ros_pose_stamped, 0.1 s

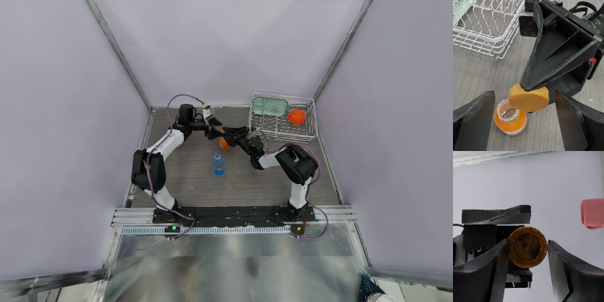R 383 34 212, 77 63 9, -5 20 -98, 39. L 385 54 229, 17 -96 -22, -98 -18 0, 62. Camera -169 17 958, 50 1 -87, -1 -100 -2
right_pose: {position: {x: 0.3832, y: 0.0343, z: 0.2121}, orientation: {x: -0.579, y: 0.347, z: -0.254, w: 0.693}}
right_gripper: {position: 0.0389}
left_pose: {position: {x: 0.3855, y: 0.0537, z: 0.2293}, orientation: {x: 0.599, y: -0.499, z: 0.480, w: 0.402}}
left_gripper: {position: 0.0620}

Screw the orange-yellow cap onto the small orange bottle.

right_pose: {position: {x: 0.3832, y: 0.0343, z: 0.2124}, orientation: {x: -0.579, y: 0.347, z: -0.254, w: 0.693}}
right_gripper: {position: 0.0000}
left_pose: {position: {x: 0.3825, y: 0.0538, z: 0.2281}, orientation: {x: 0.603, y: -0.497, z: 0.473, w: 0.407}}
left_gripper: {position: 0.0617}
